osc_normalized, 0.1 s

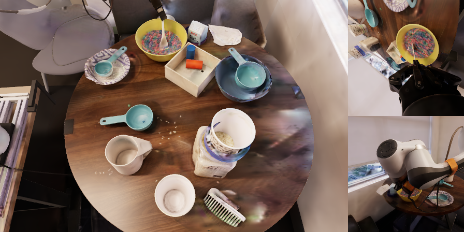R 678 299 116, 43 -51 -75, 1 83 -56, 4. Camera 669 -330 619, 4 45 -89, 100 -6 1

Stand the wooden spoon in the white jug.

[-0.041, -0.021, 0.128, 0.002, -0.005, -0.001, 0.99]
